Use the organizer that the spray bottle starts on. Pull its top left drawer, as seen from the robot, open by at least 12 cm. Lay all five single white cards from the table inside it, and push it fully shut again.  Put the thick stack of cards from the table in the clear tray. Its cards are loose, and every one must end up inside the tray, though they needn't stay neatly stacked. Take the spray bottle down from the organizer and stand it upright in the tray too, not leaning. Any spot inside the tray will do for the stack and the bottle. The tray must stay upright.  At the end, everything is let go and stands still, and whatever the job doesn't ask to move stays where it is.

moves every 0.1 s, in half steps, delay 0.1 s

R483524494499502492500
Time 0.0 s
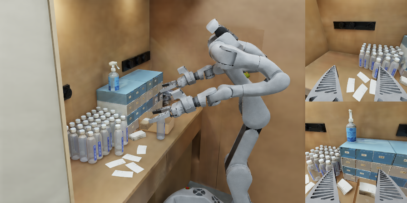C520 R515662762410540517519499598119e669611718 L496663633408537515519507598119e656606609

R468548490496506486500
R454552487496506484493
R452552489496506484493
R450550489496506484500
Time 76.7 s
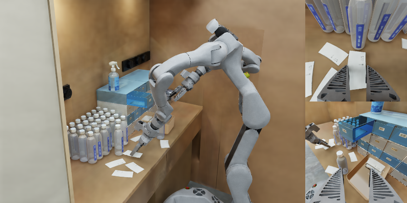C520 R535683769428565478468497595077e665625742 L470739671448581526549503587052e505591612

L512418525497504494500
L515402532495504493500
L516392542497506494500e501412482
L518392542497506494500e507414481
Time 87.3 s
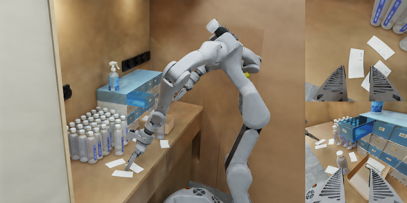C520 R535683769428565478468497595077e665625742 L464736627452587509521502598075e518583584

L502512500
L502510502
L502506502
L503504504
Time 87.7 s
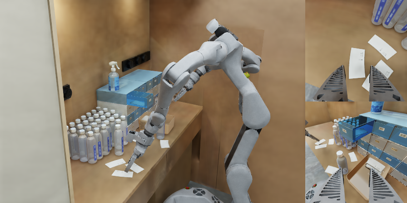C520 R535683769428565478468497595077e665625742 L463738626452587509521502598075e518585585

L503502504
L503502504
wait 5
L490516501500500502495
L480532503500500502495
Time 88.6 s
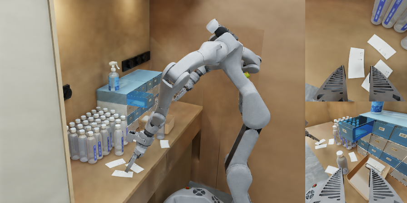C520 R535683769428565478468497595077e665625742 L463738627451587509521501598074e517585586

L480542503498500500491
L482542503498502498494
L498530502
L516518498
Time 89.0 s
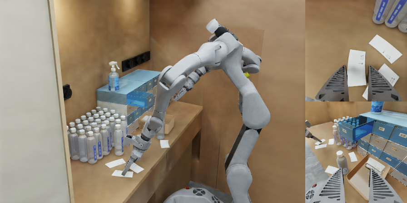C520 R535683769428565478468497595077e665625742 L459745627451587509521502598064e514590590

L520512497
L518510497
L514506496500500500495
L510502497500500500495e508506489
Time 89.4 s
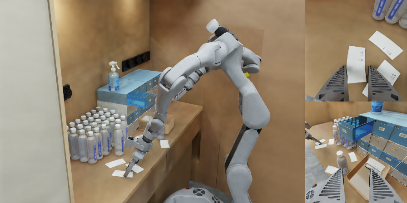C520 R535683769428565478468497595077e665625742 L461747627451587510522501598063e515592591

L510502497
L511504494
L509504495498500498495
L510504497498500498495
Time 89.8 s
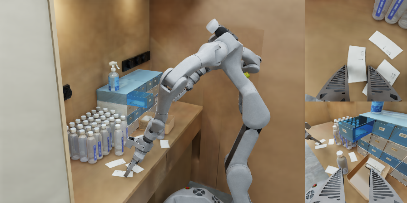C520 R535683769428565478468497595077e665625742 L462747627451586510522501598058e516593589

L510504499500500498491
L510502501500500498493
L510502501500500498495
L510504499
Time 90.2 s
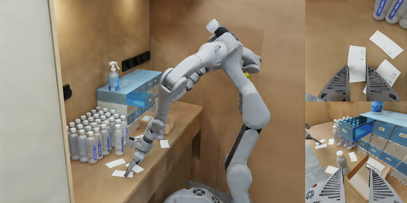C520 R535683769428565478468497595077e665625742 L462747627451586509521501598051e516593589

L508494499
L508486499
L502464498500500500507
L494444499
